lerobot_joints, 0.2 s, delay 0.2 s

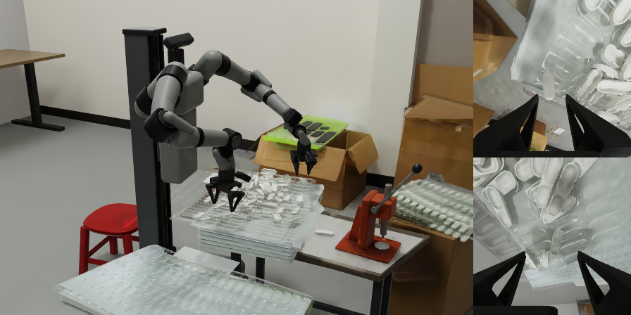R joints -43 60 -73 -132 51 82 5, 245 -172 142, -6 -11 -99, 92 -40 -1, 89. L joints -42 55 -57 -104 7 62 -50, 416 278 121, -1 0 -100, -85 -53 1, 47. Camera 872 -1632 899, -35 87 -34, 93 37 0
{"right_j1.pos": -43.0, "right_j2.pos": 60.3, "right_j3.pos": -72.9, "right_j4.pos": -132.4, "right_j5.pos": 51.0, "right_j6.pos": 81.9, "right_j7.pos": 5.3, "right_grip.pos": 99, "left_j1.pos": -42.5, "left_j2.pos": 55.0, "left_j3.pos": -56.6, "left_j4.pos": -103.6, "left_j5.pos": 6.5, "left_j6.pos": 61.9, "left_j7.pos": -49.5, "left_grip.pos": 52}

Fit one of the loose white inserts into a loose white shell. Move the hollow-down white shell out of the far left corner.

{"right_j1.pos": -68.9, "right_j2.pos": 50.0, "right_j3.pos": -98.1, "right_j4.pos": -114.9, "right_j5.pos": 77.5, "right_j6.pos": 61.2, "right_j7.pos": 19.6, "right_grip.pos": 99, "left_j1.pos": -41.9, "left_j2.pos": 54.6, "left_j3.pos": -56.4, "left_j4.pos": -103.1, "left_j5.pos": 5.9, "left_j6.pos": 60.8, "left_j7.pos": -48.8, "left_grip.pos": 51}
